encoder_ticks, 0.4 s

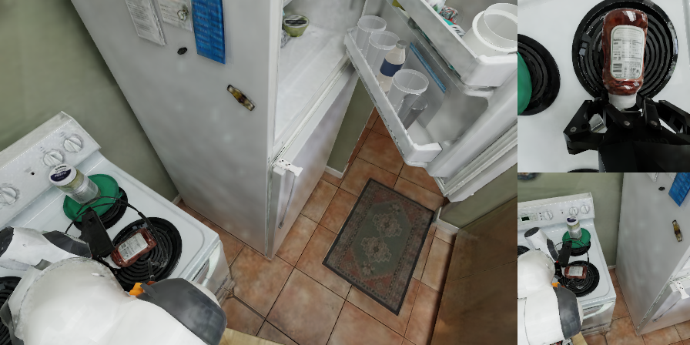R joints 61 15 11 -117 -19 127 -61, 218 530 31, 17 -13 -98, -58 -81 1, 65. Camera 130 35 878, 53 14 -84, 26 -97 0
2746,2219,2173,721,1832,3491,1354,65

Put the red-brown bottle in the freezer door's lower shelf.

2746,2210,2174,713,1832,3493,1360,66
